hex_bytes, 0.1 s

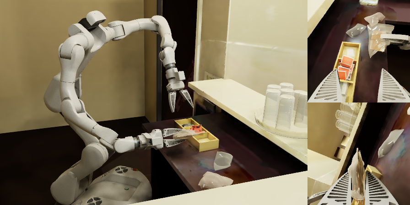R 148 751 1559, 94 -1 33, 13 92 -36, 40. L 165 682 1769, 26 85 -46, -88 1 -48, 119. Camera 870, 0 34 94, 100 0 0

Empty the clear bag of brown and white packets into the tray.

8017FB8018027F5668B2479477E78F81C82C7C0000
